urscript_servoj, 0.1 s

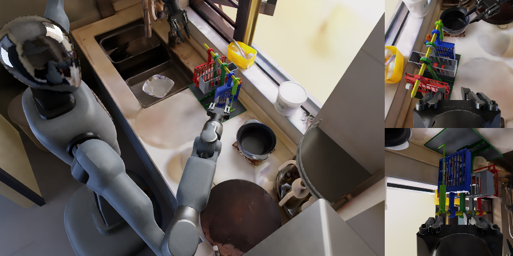R joints -5 19 -39 114 -107 6 0, 568 -116 476, 73 64 -24, -66 75 -2, 35. L joints 107 49 -81 -72 -60 29 74, 570 184 583, 13 -43 -89, -98 -20 -5, 33. Camera 57 -670 1413, 29 45 -84, 84 -54 0
servoj([-0.0824, 0.3260, -0.6793, 1.9977, -1.8612, 0.1118, 0.0047]) # right
rq_move(169) # right
servoj([1.8596, 0.8522, -1.4115, -1.2601, -1.0547, 0.5044, 1.2897]) # left
rq_move(175) # left

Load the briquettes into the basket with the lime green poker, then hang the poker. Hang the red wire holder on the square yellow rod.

servoj([-0.0818, 0.3248, -0.6767, 1.9984, -1.8585, 0.1110, 0.0032]) # right
rq_move(167) # right
rq_move(173) # left
